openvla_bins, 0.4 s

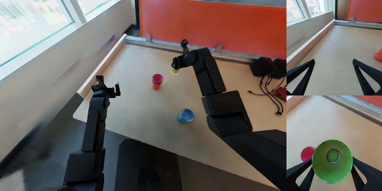R 225 -203 578, -18 -11 98, 95 -28 14, 77. L -207 -65 553, -2 -61 80, 100 -2 0, 99. Base. Camera 612, -2 -50 -86

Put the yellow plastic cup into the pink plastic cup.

111 127 121 131 132 130 169 128 128 128 128 128 128 253 128 128 128
